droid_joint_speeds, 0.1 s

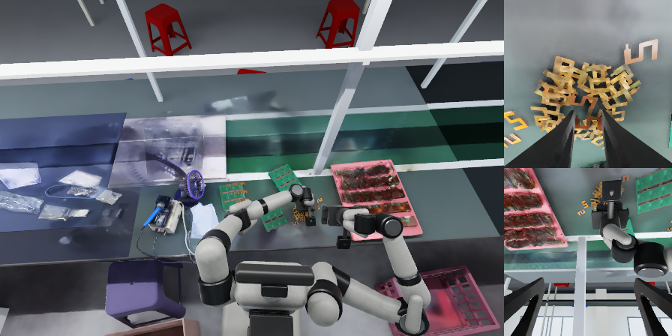R joints 51 82 114 -138 24 -67 -92, 277 -243 338, 54 1 -84, -3 100 -1, 89. L joints -38 -13 -62 -61 -61 -22 -81, 414 -176 24, 5 5 -100, -14 99 4, 27. Camera -115 40 1259, 52 3 -85, 5 -100 -1

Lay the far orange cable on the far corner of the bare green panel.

[0.00, 0.00, 0.00, 0.00, 0.00, 0.00, 0.00, 0.01, 0.01, -0.02, 0.00, 0.04, -0.01, -0.01, 0.02, 0.73]
